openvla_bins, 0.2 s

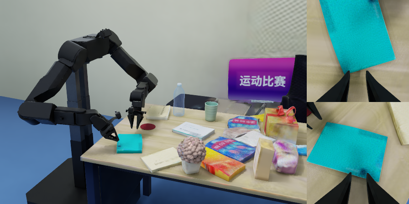R -189 185 1697, 61 67 43, 29 32 -90, 28. L -103 137 1828, -10 99 -3, -96 -9 25, 29. Camera 820, 0 -94 -34

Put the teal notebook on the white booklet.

129 129 126 129 117 124 113 131 128 126 128 146 133 112
